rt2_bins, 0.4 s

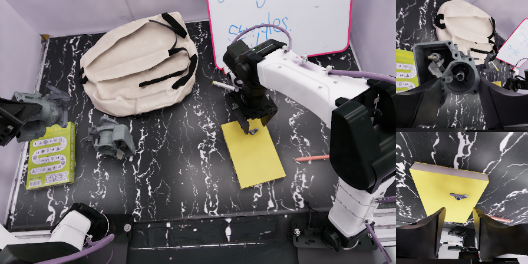R 285 -119 64, -2 0 -100, 44 -90 -1, 53. L 239 413 247, 88 -10 -46, 22 -77 60, 62. Camera 9 -19 717, 36 8 -93, 2 -100 -8

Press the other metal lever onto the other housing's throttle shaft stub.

0 128 129 112 128 126 130 98 117 157 111 174 154 131 192
